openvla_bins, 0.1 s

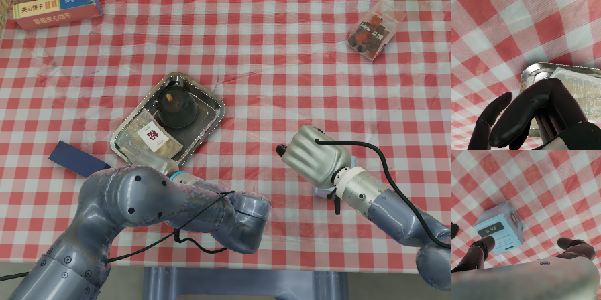R 160 25 755, 17 16 97, -81 -55 23, 82, tips 2 82 134, -10 150 144, -16 91 88, -32 91 75, -50 89 66. L -130 51 856, 25 -2 97, -86 -46 21, 36, tips 9 93 116, 28 124 140, 27 87 81, 43 82 71, 59 85 60. Camera 873, -6 -31 -95

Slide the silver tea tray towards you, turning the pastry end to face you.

110 128 132 129 127 125 183 128 129 127 128 127 128 128 128 128 128 128 128 128 128 128 111 124 118 137 131 140 152 129 126 130 128 131 129 128 128 128 128 128 128 128 128 128
